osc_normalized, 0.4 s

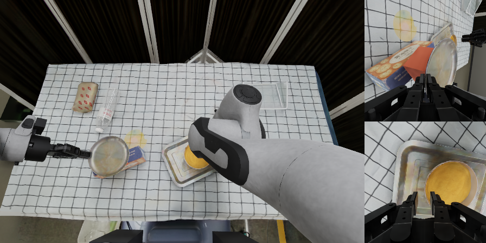R 428 -127 104, -8 11 -99, -59 80 14, 21. L 352 311 181, 1 -77 -64, 2 -64 77, 4. Camera 219 -12 833, 37 0 -93, 2 -100 1

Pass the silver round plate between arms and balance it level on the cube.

[-0.007, 0.010, -0.078, 0.000, 0.000, 0.000, 0.51, -0.001, 0.004, -0.022, 0.000, 0.000, 0.000, 1.00]
